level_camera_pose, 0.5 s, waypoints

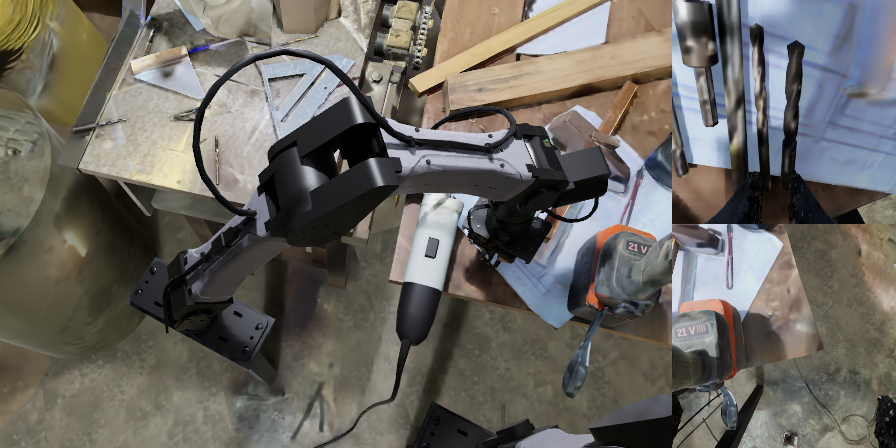R 480 499 139, 19 90 40, 89 2 -46, 94. L 241 773 266, 12 99 -10, 80 -16 -58, 16. Camera 801, 0 93 37, 100 0 0
R620625285519590540589502454094 L560693316512599490580484442016

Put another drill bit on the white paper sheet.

L555683319512599490580484442012
